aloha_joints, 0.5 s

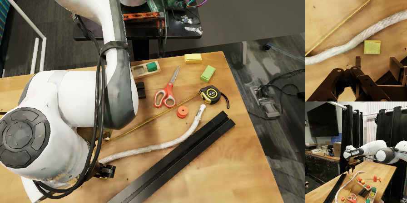R joints -9 71 14 -39 -14 109 8, 800 -50 77, -1 0 -100, 14 99 0, 46. Camera 864 103 642, -45 0 -89, -2 100 1
[-0.161, 1.240, 0.251, -0.681, -0.248, 1.898, 0.140, 0.57]

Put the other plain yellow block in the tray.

[-0.130, 1.401, 0.240, -0.534, -0.253, 1.923, 0.114, 0.57]
